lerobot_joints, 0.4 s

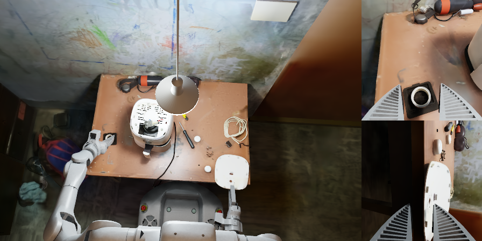R joints -81 -16 -28 -53 -58 -12 -50, 245 -258 11, 91 -3 -42, 42 -1 91, 39. L joints 63 46 6 -80 -38 27 -11, 484 446 87, 60 -9 -79, -14 -99 1, 67. Camera 67 34 1616, 33 1 -94, 6 -100 2
{"right_j1.pos": -80.9, "right_j2.pos": -16.0, "right_j3.pos": -27.7, "right_j4.pos": -53.2, "right_j5.pos": -57.9, "right_j6.pos": -12.2, "right_j7.pos": -50.1, "right_grip.pos": 33, "left_j1.pos": 62.5, "left_j2.pos": 45.7, "left_j3.pos": 6.4, "left_j4.pos": -80.2, "left_j5.pos": -37.6, "left_j6.pos": 27.5, "left_j7.pos": -11.4, "left_grip.pos": 56}

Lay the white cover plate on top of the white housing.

{"right_j1.pos": -79.6, "right_j2.pos": -15.6, "right_j3.pos": -27.9, "right_j4.pos": -51.7, "right_j5.pos": -57.9, "right_j6.pos": -11.6, "right_j7.pos": -50.3, "right_grip.pos": 33, "left_j1.pos": 70.7, "left_j2.pos": 49.4, "left_j3.pos": -0.2, "left_j4.pos": -90.8, "left_j5.pos": -42.0, "left_j6.pos": 32.6, "left_j7.pos": -8.8, "left_grip.pos": 57}
